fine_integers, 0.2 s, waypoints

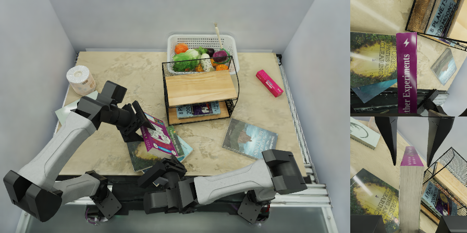R 96 27 165, 90 30 -32, 43 -68 59, 21. L 169 113 218, 20 -52 -83, 43 -71 56, 60. Camera -158 14 939, 49 0 -87, 1 -100 1
9582,2730,16488,21136,11361,16945,2096,16931,11309,21797,24620,6524,854,5955

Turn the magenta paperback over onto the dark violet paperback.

9617,2717,16546,21196,11272,16897,0,16996,11328,21651,24653,6525,808,1431
